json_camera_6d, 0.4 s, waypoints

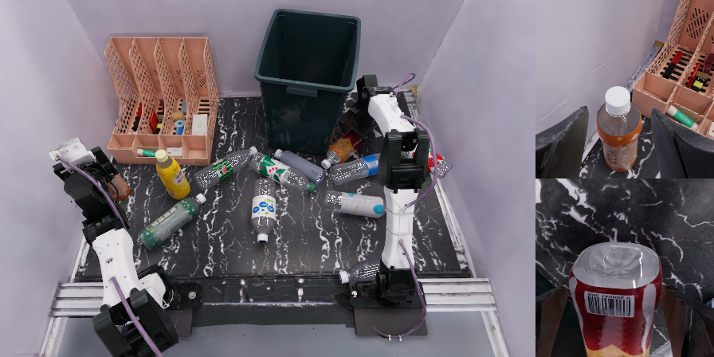R 303 -146 1135, 15 23 96, 69 67 -26, 81. L -464 -47 839, -52 -73 45, 85 -46 26, 55. Camera 954, -2 -51 -86
{"right": {"position": [0.303, -0.146, 1.135], "rotation": [0.708, -0.704, 0.059, 0.691, 0.673, -0.264], "gripper": 0.081}, "left": {"position": [-0.464, -0.047, 0.839], "rotation": [-0.018, -0.516, -0.857, 0.852, -0.457, 0.257], "gripper": 0.055}}

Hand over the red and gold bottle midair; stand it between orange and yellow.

{"right": {"position": [0.304, -0.141, 1.139], "rotation": [0.710, -0.701, 0.063, 0.688, 0.672, -0.272], "gripper": 0.080}, "left": {"position": [-0.464, -0.047, 0.839], "rotation": [-0.019, -0.516, -0.856, 0.852, -0.456, 0.256], "gripper": 0.056}}
